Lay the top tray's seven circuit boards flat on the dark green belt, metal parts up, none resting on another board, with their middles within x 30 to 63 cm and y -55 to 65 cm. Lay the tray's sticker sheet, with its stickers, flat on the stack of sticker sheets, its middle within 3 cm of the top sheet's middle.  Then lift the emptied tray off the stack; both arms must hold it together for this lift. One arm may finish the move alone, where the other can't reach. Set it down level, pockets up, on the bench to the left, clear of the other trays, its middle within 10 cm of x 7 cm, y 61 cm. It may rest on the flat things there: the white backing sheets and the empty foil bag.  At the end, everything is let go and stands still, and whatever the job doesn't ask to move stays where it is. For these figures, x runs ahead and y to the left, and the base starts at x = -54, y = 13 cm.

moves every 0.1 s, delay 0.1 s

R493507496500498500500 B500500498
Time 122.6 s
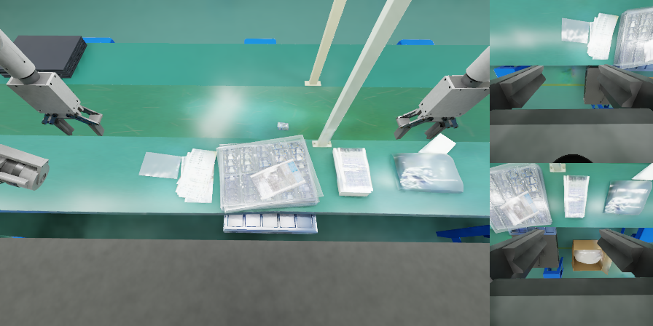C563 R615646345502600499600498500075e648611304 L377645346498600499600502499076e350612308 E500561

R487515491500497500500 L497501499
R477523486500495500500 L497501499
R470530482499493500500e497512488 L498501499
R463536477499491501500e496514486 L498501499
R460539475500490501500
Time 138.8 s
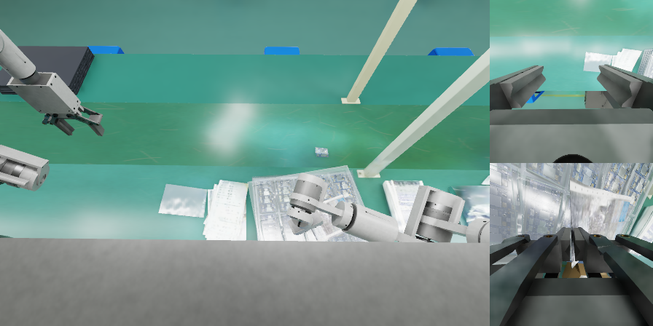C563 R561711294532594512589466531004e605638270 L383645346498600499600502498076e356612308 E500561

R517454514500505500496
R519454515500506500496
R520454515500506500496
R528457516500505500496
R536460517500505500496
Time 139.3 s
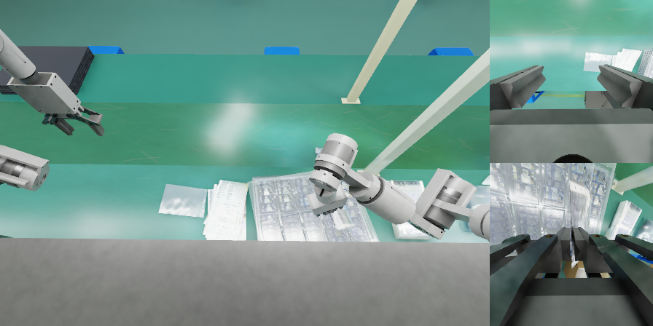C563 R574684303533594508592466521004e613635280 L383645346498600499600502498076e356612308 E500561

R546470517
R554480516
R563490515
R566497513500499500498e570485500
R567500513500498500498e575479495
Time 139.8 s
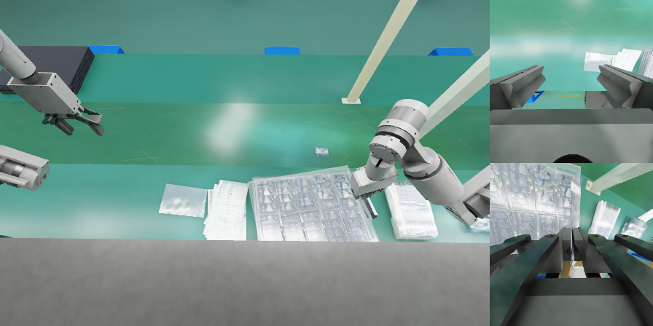C563 R602676310532594508592467521003e634629284 L383645346498600499600502498076e356612308 E500561

R569500514500498499498
R568500512
R569500513500499499498
R567500512500498499498
R569500512500498499498
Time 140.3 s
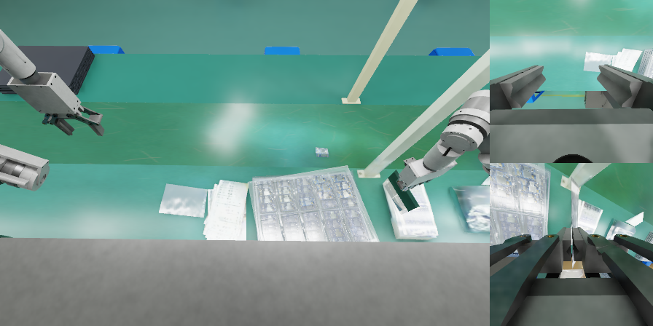C563 R637676317532594509591466525002e670611273 L383645346498600499600502498076e356612308 E500561

R568501511500491500498
R566501510500485500498
R555503507500477499498
R545504505501470499499
R531505502500469499499
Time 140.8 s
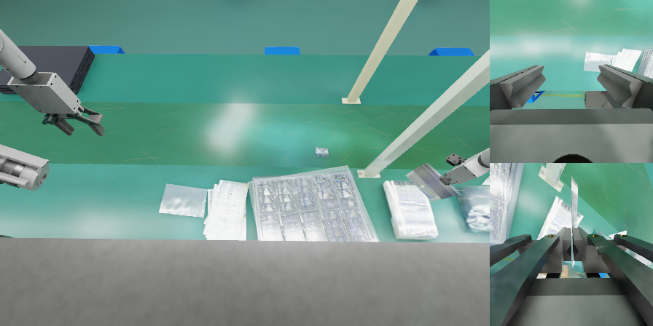C563 R666677322526594521576466556002e696579257 L383645347498600499600502498076e356612308 E500561

R520506498500469499499
R513504501501470500499
R511505498500470500499
R509507497500471500499
R509507496500473500499
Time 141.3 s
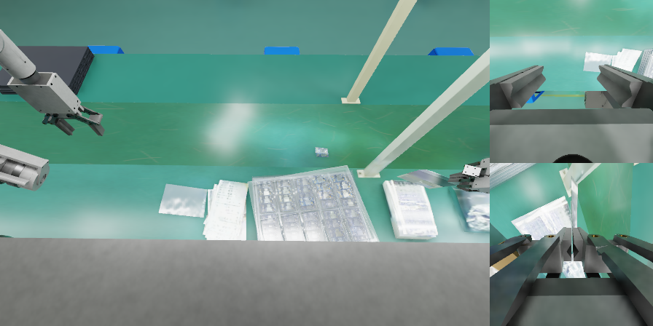C563 R673680323511594533531465589002e704550253 L383645347498600499600502498076e356612308 E500561

R507513491500478500499
R505518486500482500499
R502525479500491500499
R499530474
R498533473
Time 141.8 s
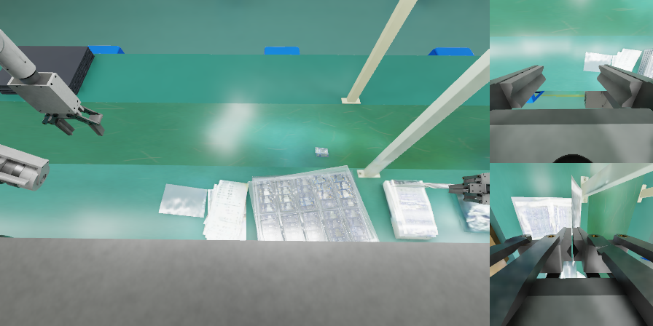C563 R675692313502594535506465593002e704549249 L383645347498600499600502498076e356612308 E500561

R498533473
R498534473
R497535473
R496536474
R497536476
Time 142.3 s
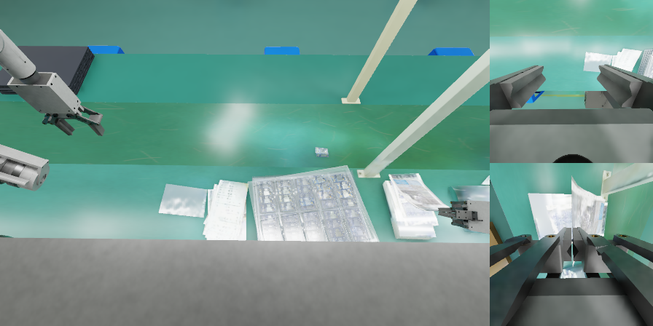C563 R674709300502594535507465593002e702563239 L383645347498600499600502498076e356612308 E500561

R498535481
R498535485
R498535489
R497534492
R498528495500500500531
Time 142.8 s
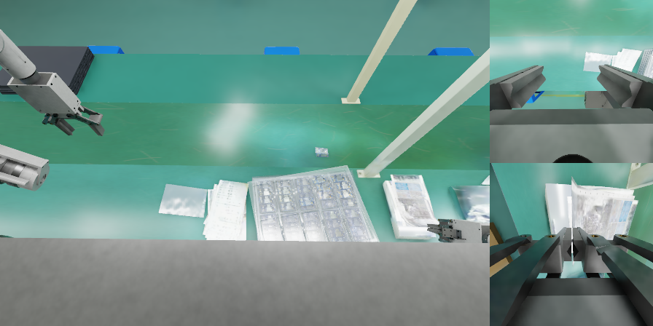C563 R674728292503594535507465594001e697578233 L383645347498600499600502498076e356612308 E500561

R498522496500500500531
R499512498500500501524
R499503500500500501506
hold
hold
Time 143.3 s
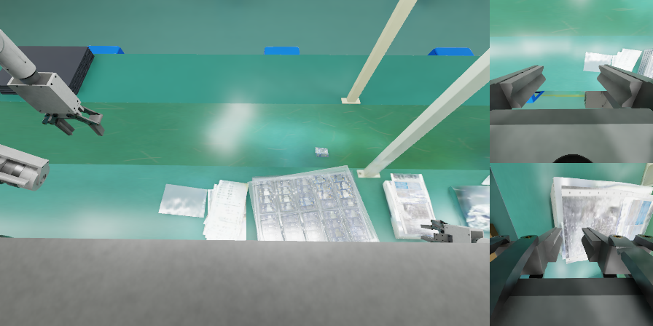C563 R673734291502594534507466594031e695582233 L383645347498600499600502498076e356613308 E500561

hold
R500491499 L513504496501504499500
R500481498 L526508493502507499500
R501472512498509502500 L533511491502509498500e500502497
R504466526496519503500 L538513490502510498500e498500497
R506471543495526504500 L546516486502513498500
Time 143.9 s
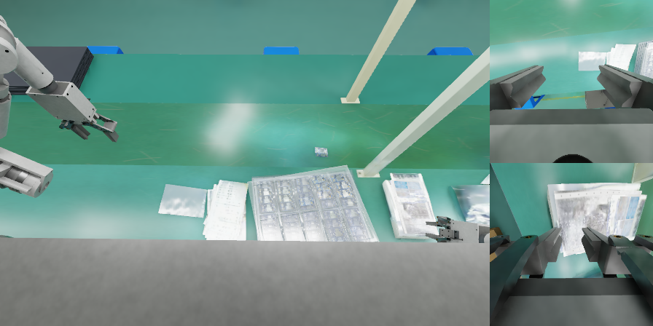C563 R675721297505595530527470592031e697578238 L399650342500600503598500483076e361616307 E500561

R505479552495531506500 L553517484502515497500
R503480556495533507515 L557518484503516497500
R503480559495533506515 L558518484503516497500e522510496
R503480557494533506505 L558519483503516497489e523510496
R501480559495532507500 L557519483503516497489
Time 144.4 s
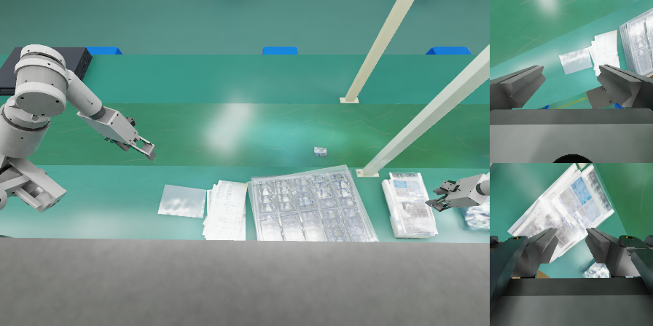C563 R678711324508598517574483565044e696581254 L427658334507600507590497457073e370620305 E500561

R502480557495533507504 L559518483503516496492
R501480559495533506505 L558518484503516496500
R502483553495530506500 L558518483503516497500
R500484550495528506500 L558518484504515497500e533509492
R499492540496522505500 L558518484504515497500e532509491
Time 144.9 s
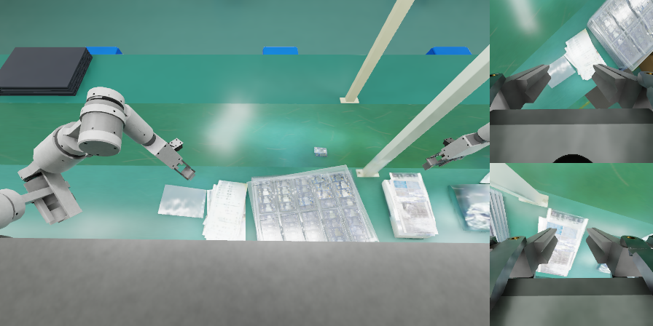C563 R681701355502600502600498508045e686595277 L461669324516598510571495430063e386624302 E500561

R497498532498516504500 L558518483503515497500
R498506518499509502500 L558517484503516497484
R499513507 L559518483503516497484
R499509500 L559517484503516496494
R500503499 L559517484503516496508
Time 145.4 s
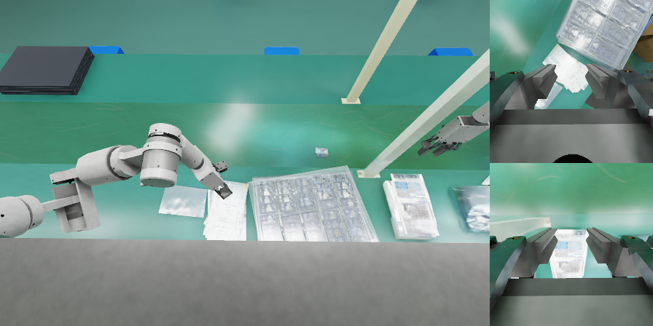C563 R680704360499600500600501496045e679599287 L489679315524597509549496413045e401625300 E500561

L558517484503515497500
L558516484503515497496
L554516486503514497500
L549516487503513497500e526488508
L535516490502509498500e518488510
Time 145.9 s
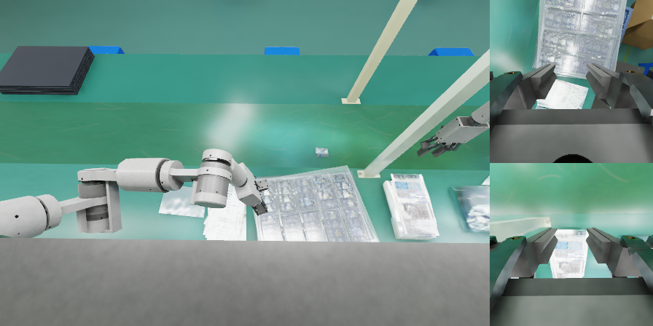C563 R681704360499600500600501496045e679599287 L519688307532595507523499403046e416622300 E500561

L525516493502507498500
L513516497501504499500
L503515499
L500508499e499497506
L500502500e499496507
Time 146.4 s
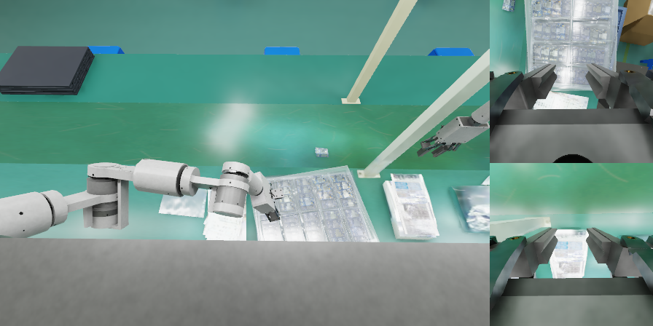C563 R681704360499600500600501496045e679599287 L525695304533594505516500401046e421620301 E500561

hold
hold
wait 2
R500507500e501507499 L500507500e499508500
R500514500e501514499 L500514500e499515500
R500518500e500518499 L500518500e499518499
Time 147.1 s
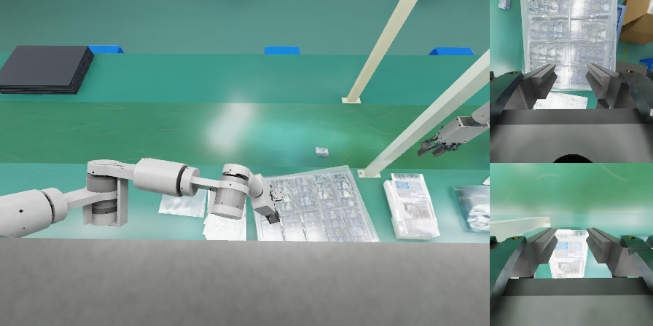C563 R681706360499600500600501496045e679601287 L526697304533594506516500401046e421621302 E500561

R499518500e500518499 L500518500e499518499
R499517500e500518499 L500518499e499518500
R500517500e500518499 L500518500e499518500
R500518500e500517499 L500518500e499517500
R500518500e500517500 L500518500e499517500
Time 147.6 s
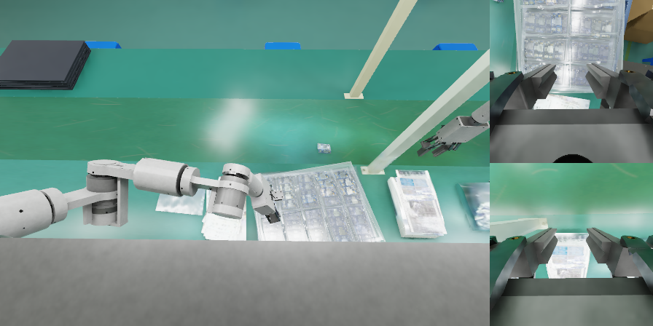C563 R679706365499600500600501497045e678601291 L524697307533594506517500401046e420621304 E500561

R500518500e500518499 L500518500e499518500
R500518500e500518499 L500518499e499518500
R500518500e500518499 L500518500e499518500
R500517500e500517499 L500518500e499518500
R499517500e500518499 L500518500e499518500
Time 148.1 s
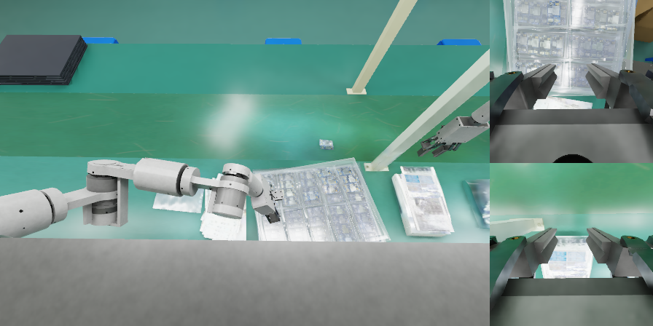C563 R675702368499600500600501498045e673596294 L520693310533594506517500402046e416616307 E500561

R500518500e500518499 L500517500e499518500
R500512500e500511499 L500512500e499512500
R500506500e500505499 L500506500e499506500
R500503499e501503499 L500503499e499503500
R499503500e501503499 L500503499e499504500
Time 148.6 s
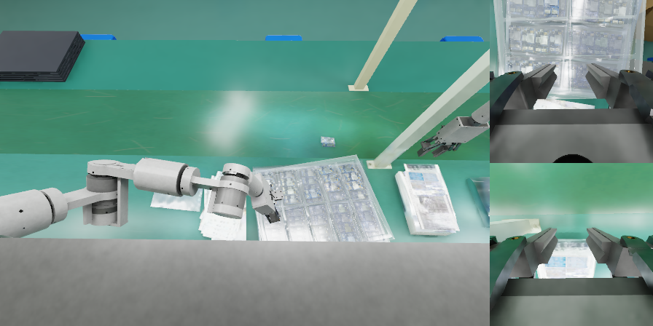C563 R680706361499600500600501496045e678600288 L525696306534594506516500401046e421620303 E500561

R500503500e501504499 L500503500e500505501
R500503500e502504499 L500503500e500505501
R499503500e503505499 L500503500e500506502
R500502500e503505499 L500503499e500507502
R500504500e501505499 L500504499e499505500
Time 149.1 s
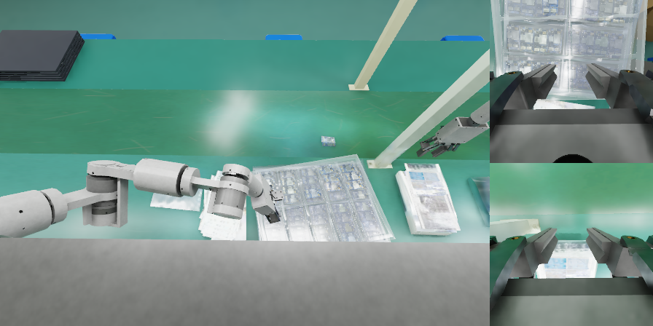C563 R680705361499600500600501496045e677599288 L525696305534594506516500401046e420619303 E500561

R500503500e500503500 L500503500e499503500
R500503500e501503499 L500503500e499504501
R500503500e501504499 L500503500e499504501
R500503500e502504499 L500503500e499505501
R499503499e503504499 L500503500e500506502
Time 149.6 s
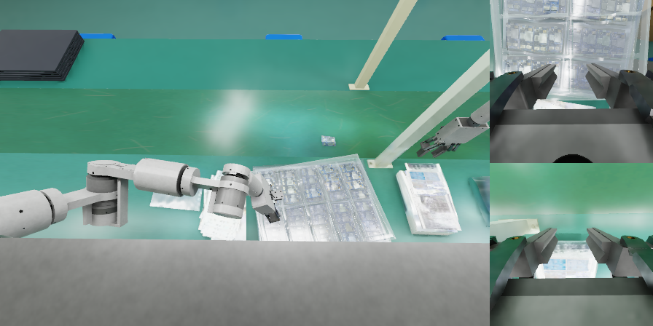C563 R680705361499600500600501496045e677600288 L525696306534594506516500401046e420619303 E500561

R499502500e503505499 L500503500e499507502
R500504500e500505500 L500504500e499505501
R500503500e500503500 L500503500e499503500
Re501502500 Le499503500
Re501502499 Le499503501
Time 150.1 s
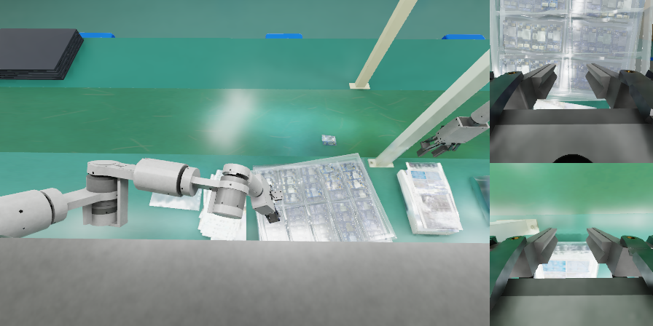C563 R680704363499600500600501497045e679599290 L525695306533594506517500402046e421619303 E500561

Re501502499 Le499502501
Re502502499 Le499502501
Re502501499 Le499503501
hold
hold
hold
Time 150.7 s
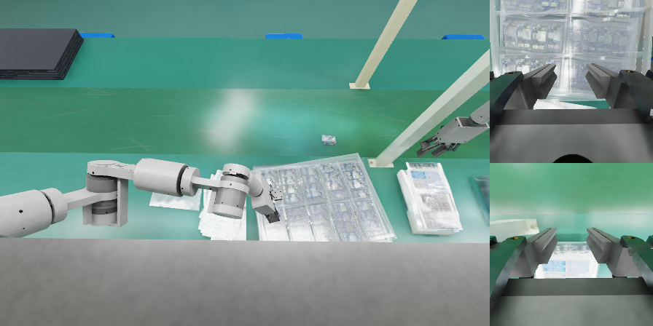C563 R680704363499600500600501497045e678599290 L525695306533594506517500402046e421619303 E500561

hold
R502508500
R505515499
R506517499
R506518500500500499500
R503513496
R499506491
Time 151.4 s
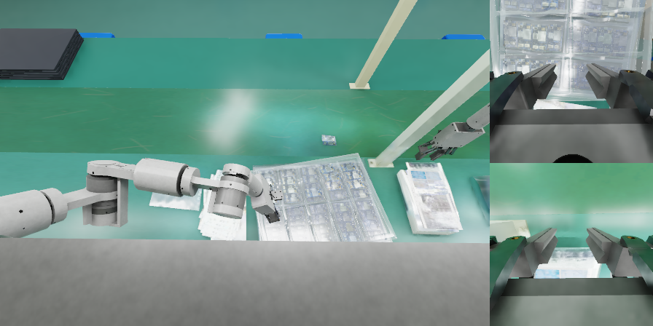C563 R682712362500600500600500497045e677601290 L525695306533594506517501402046e421619302 E500561

R499502489
R498501489
R498501489
R498501488
R499501489
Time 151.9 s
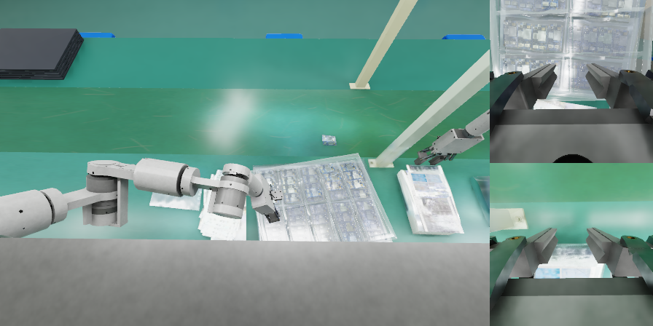C563 R681713357500600500600500497045e679601285 L525695306533594506517501402046e421619303 E500561

R498501489
R498500489
R499501490
R500494498
R500487505
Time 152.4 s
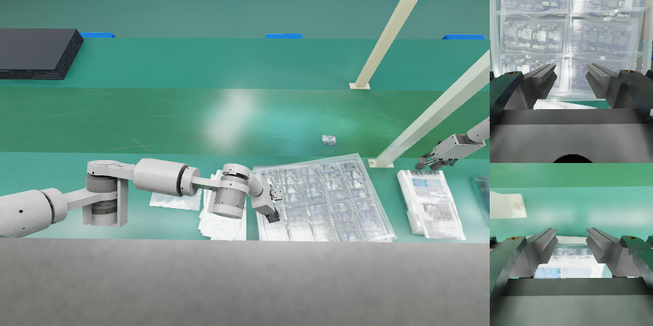C563 R680711353500600500600500497045e684598279 L525695306533594506517501402046e421619302 E500561

R499474497
R498463487
R496476462
R492493441
R490499433
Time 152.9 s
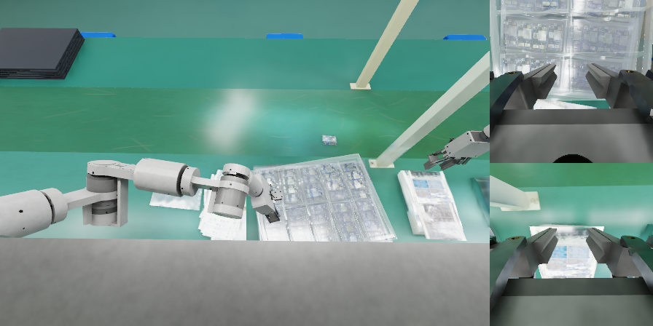C563 R677700339500600500600500497045e691589269 L525695306533594506517501402046e421619303 E500561

R490500430
R491499431
R491499431e513465461
R491499433e510466465
R492500429
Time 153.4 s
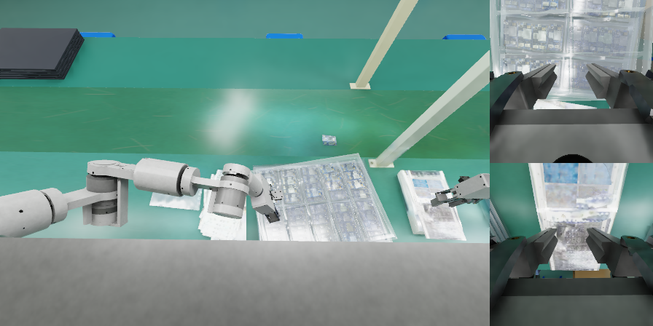C563 R670699304499600501600501497045e700571248 L526695306533594506517501402046e421619303 E500561

R490499432
R491499436
R493508450
R496516467
R497518484
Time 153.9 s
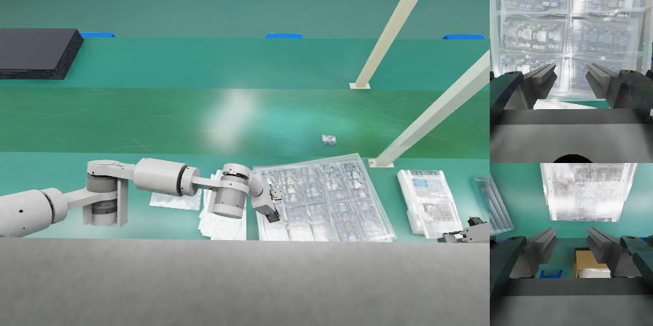C563 R666702277500600500600500498045e702560237 L526695306533594506517501402046e421619303 E500561

R499519496
R499511501
R499503501
hold
hold
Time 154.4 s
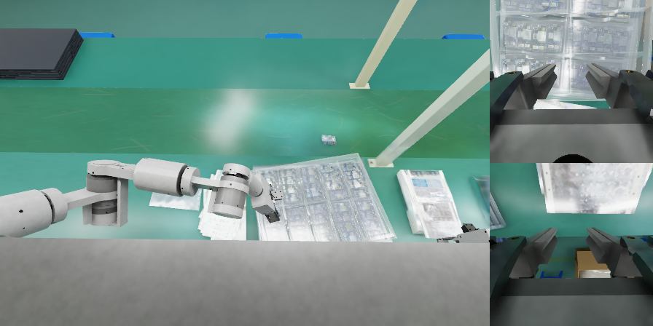C563 R666707276500600500600500497045e700567234 L525695306533594506517501402046e421619303 E500561

hold
R501508502
R501515505
R501516507
R502515509
R503508511
R503502512
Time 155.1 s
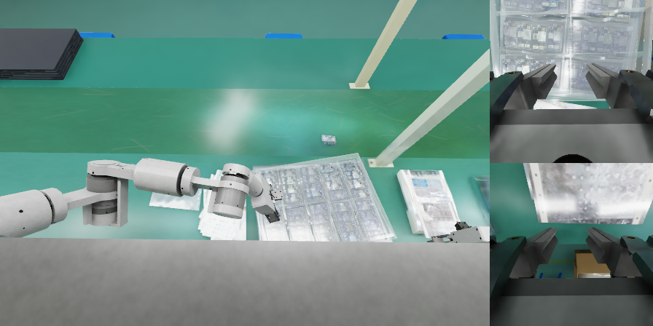C563 R667713280500600500600500497045e699572234 L525695306533594506517501402046e421619303 E500561

R503500512
R503500513
R503501512
R503501511
R502500506
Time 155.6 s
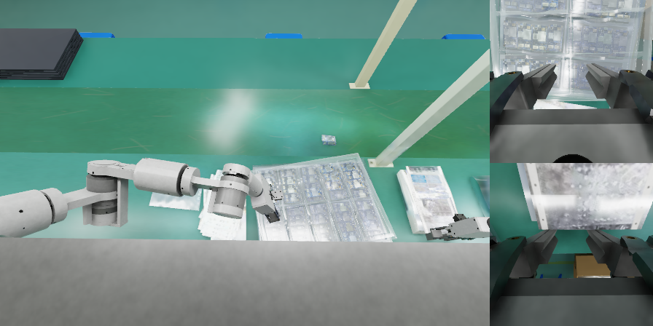C563 R668713286500600501600500497045e698574237 L525695306533594506517501402046e421619303 E500561

hold
hold
hold
R500497496
R500493492
R500478496
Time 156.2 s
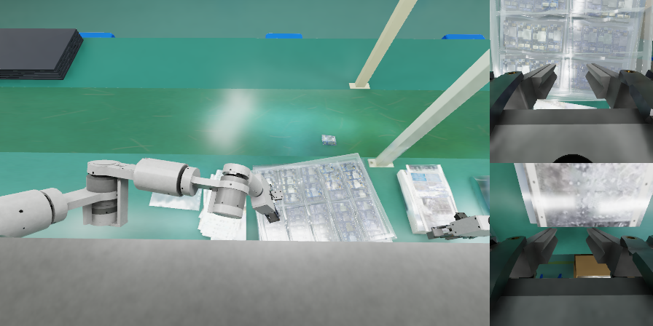C563 R669712284500600500600500497045e699573238 L525695306533594506517501402046e421619303 E500561

R501465502
R506475527
R509488549
R509495560
R510499564
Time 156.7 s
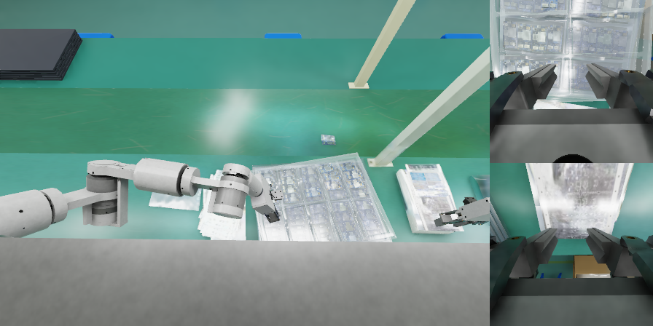C563 R673701301500600500600500498045e700570247 L526695306533594506517501402046e421619303 E500561

R508500566
R507500564
R508499564
R509499564
R507499566
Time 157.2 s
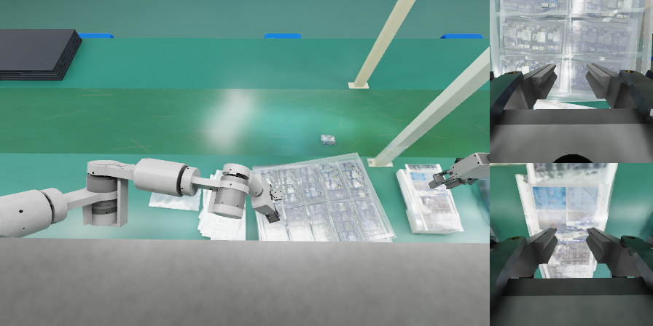C563 R678701335500600500600500498045e693588265 L525695306533594506517501402046e421619303 E500561

R507499566
R504503559
R504507550
R502515527
R499521511
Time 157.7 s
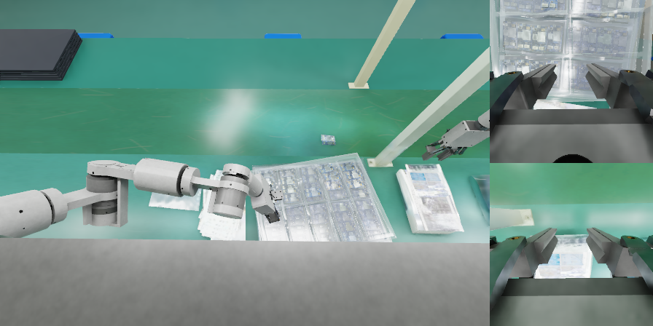C563 R682705361500600501600500498045e681599286 L525695306533594506518501402046e421619302 E500561

R499523501
R500522499
R498513493
R497504488
R497502486
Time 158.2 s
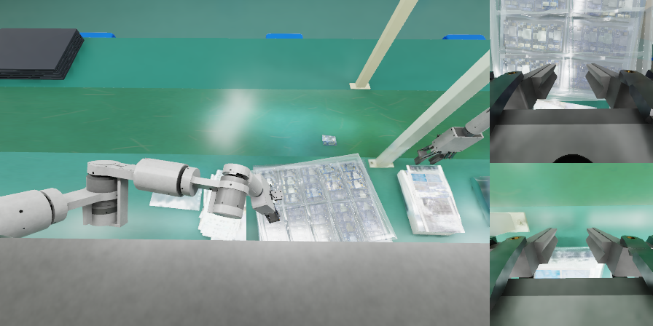C563 R681713357500600500600500497045e678602285 L525695306533594506517501402046e421619303 E500561

R498501486
R498501487
R498501488
R499495496
R500489504
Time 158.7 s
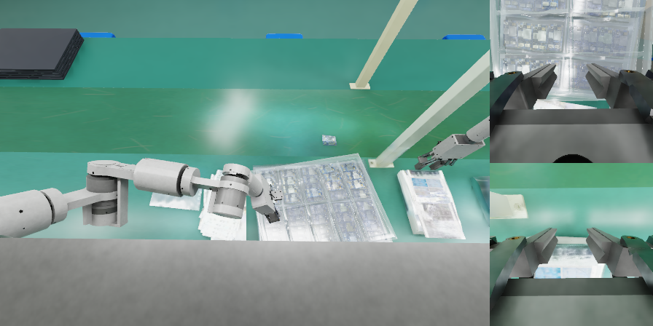C563 R680712352500600500600500497045e682600279 L525695306533594506517501402046e421619302 E500561

R500476501501498500500
R500464494501495499500
R499475474503483496500e523480467
R498490455505472495500e528474451
R498496447505469494500
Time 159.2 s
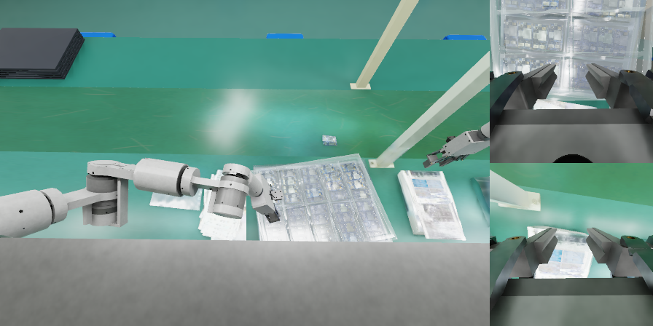C563 R678700340504600507596494528045e692587267 L526695306533594506517501402046e421619303 E500561

R502500443504470493500
R498499447505469494487
R499499444504469494487
R497499445504469494500
R498499446505469493506
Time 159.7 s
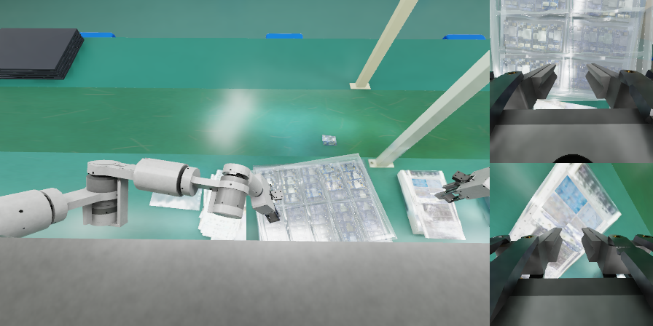C563 R676699316508598519567481572030e701567249 L525695306533594506517501402046e421619303 E500561

R498499445505469494500
R498499445504469494500
R498500450503472494500
R498501458504475495500
R498506467503481497496
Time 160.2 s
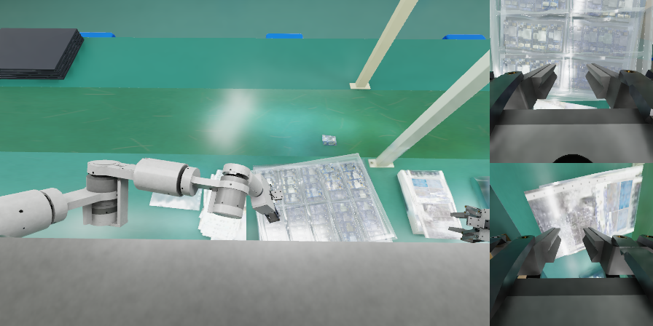C563 R675698291504595532517468593035e703552239 L525695306533594506517501402046e421619303 E500561

R498509474502485497500
R499512486501493498500
R500514496
R499508500
R499502501
